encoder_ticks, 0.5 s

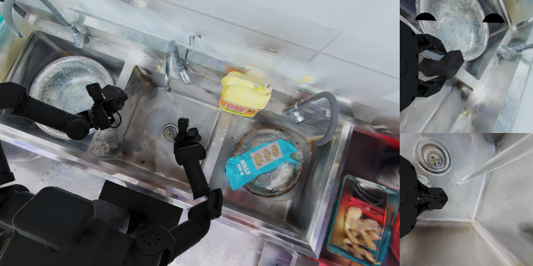R joints -25 -33 51 -86 -67 43 -42, 477 -198 -187, 48 -7 -87, 19 -96 18, 0. L joints -106 39 -136 -128 149 -49 72, 469 203 46, 42 30 -86, 60 -80 0, 71. Camera 318 -288 1087, 12 4 -99, 34 -94 0
1766,1668,2623,1068,1289,2533,1566,0,847,2487,499,589,3739,1488,2870,71

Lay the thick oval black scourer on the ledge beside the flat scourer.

1857,1702,2548,1043,1240,2419,1426,56,849,2468,542,838,3829,1717,2770,65
